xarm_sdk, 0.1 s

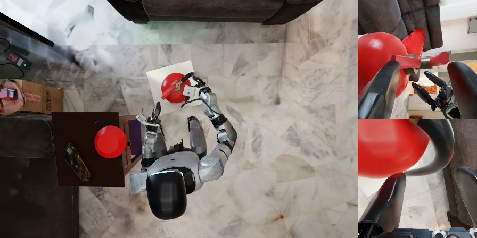R 366 -157 809, 62 28 -73, 77 -34 53, 50. L 288 35 853, 91 -39 -15, 5 -27 96, 50. Camera 228 -83 1800, -3 3 -100, -19 -98 -3
right.set_servo_cartesian([366.5, -156.9, 809.2, 143.9, -25.4, 83.4])
right.set_gripper_position(546)
left.set_servo_cartesian([288.4, 35.3, 853.1, 99.1, -12.9, 64.4])
left.set_gripper_position(543)

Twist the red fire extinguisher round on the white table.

right.set_servo_cartesian([373.3, -159.4, 820.7, 142.5, -25.7, 84.1])
right.set_gripper_position(531)
left.set_servo_cartesian([290.7, 29.3, 859.5, 98.4, -11.8, 64.4])
left.set_gripper_position(535)
